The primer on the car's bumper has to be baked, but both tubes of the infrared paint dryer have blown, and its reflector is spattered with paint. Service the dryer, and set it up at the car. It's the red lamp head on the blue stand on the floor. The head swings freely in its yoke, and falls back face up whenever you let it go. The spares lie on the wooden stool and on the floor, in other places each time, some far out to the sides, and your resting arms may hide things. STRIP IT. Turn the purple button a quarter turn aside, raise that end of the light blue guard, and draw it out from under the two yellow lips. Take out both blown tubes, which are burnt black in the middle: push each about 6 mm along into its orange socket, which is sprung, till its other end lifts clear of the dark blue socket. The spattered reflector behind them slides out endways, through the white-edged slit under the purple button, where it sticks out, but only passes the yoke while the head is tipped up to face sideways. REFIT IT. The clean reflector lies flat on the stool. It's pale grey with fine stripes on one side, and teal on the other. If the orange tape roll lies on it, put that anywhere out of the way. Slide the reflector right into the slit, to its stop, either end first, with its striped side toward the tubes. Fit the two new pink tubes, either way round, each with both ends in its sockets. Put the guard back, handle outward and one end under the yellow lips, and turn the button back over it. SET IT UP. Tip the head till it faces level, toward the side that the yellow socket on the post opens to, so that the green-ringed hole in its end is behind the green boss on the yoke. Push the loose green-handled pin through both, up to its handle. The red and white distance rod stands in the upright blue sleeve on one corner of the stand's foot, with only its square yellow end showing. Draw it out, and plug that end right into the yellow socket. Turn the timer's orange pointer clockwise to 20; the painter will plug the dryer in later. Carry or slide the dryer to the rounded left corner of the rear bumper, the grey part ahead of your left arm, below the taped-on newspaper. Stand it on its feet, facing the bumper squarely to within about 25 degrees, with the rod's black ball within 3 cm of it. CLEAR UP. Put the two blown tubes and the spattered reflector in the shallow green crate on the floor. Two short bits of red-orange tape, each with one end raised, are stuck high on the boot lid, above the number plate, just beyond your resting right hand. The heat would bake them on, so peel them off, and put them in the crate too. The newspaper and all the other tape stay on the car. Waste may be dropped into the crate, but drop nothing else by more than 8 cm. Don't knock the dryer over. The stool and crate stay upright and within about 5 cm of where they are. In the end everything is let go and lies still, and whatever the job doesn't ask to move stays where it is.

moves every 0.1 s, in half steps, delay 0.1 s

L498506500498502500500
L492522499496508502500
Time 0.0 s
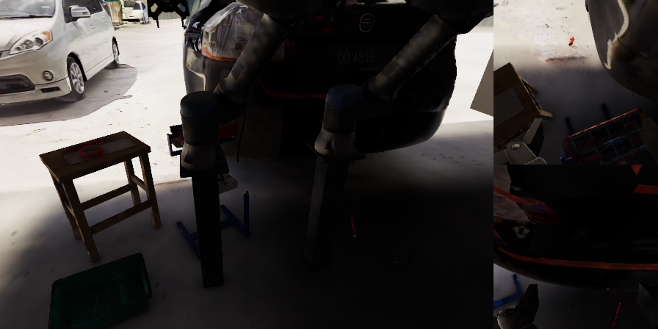C530 R580524589491587548598499520088 L426527556491588546598499522088

L483548496491516507500
L475576491487524512500
L468598486482530514500
L468616482480538514500
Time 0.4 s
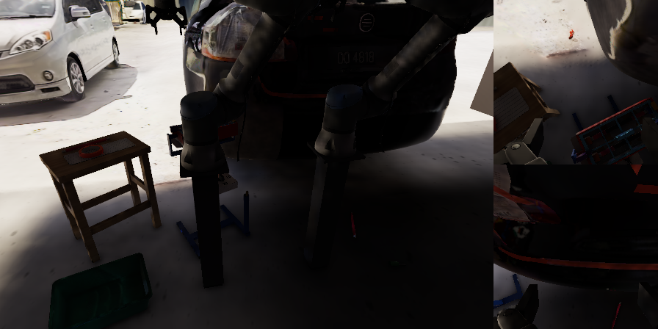C530 R580524589491587548598499520088 L423536555491590542599504511088

L469630475476544515500
L474644469473550513500
L481650462473554513500
L489654455473558511500
